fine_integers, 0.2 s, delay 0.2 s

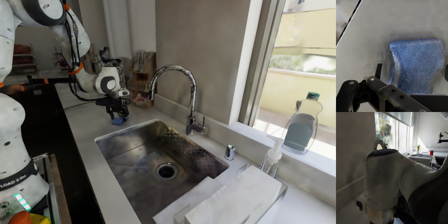R 471 301 12, 5 4 -100, -54 84 0, 89. Camera 153 -600 475, 57 71 -41, 78 -63 0
47075,30115,1244,-8747,29537,356,8860

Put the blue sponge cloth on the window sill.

47783,30493,647,-8801,29489,214,8838
